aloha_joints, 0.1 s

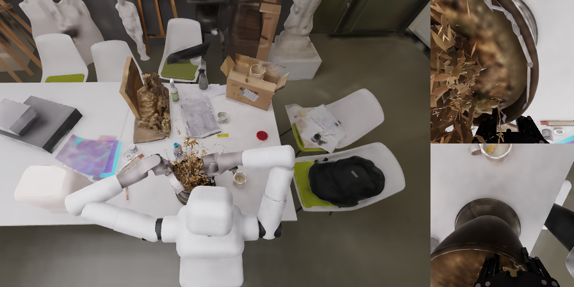R joints 133 10 -120 -111 -100 -51 -42, 265 0 232, -3 3 -100, -97 -26 2, 36. L joints -139 66 133 -131 -7 -2 -68, 333 199 235, 23 -11 -97, -49 85 -22, 29. Camera -113 -5 1343, 49 -2 -87, -2 -100 1
[-2.427, 1.160, 2.314, -2.282, -0.119, -0.035, -1.194, 0.41, 2.329, 0.178, -2.097, -1.940, -1.743, -0.889, -0.737, 0.52]

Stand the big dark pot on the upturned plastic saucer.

[-2.393, 1.163, 2.292, -2.291, -0.108, -0.029, -1.195, 0.00, 2.350, 0.153, -2.132, -1.919, -1.717, -0.864, -0.697, 0.00]
